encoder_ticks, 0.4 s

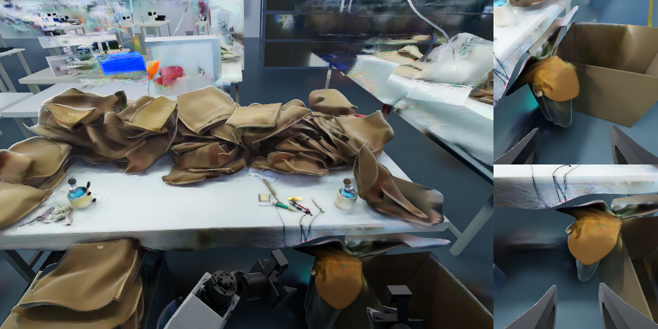R joints 28 -7 -4 127 -8 -45 -1, 436 -267 192, 81 0 -59, 0 -100 1, 35. L joints 5 22 -30 -106 3 32 39, 507 -50 206, 36 -80 -48, -91 -41 0, 57. Torso joints -249. Base. Camera 153 59 840, 82 -1 -58, -1 -100 0
2370,1965,1999,3491,1953,1539,2039,35,2106,2294,1711,846,2081,2411,2495,57,-249,0,0,2048

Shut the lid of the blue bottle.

2370,1950,2006,3491,1932,1541,2022,36,2119,2292,1697,854,2081,2400,2511,57,-249,0,0,2048
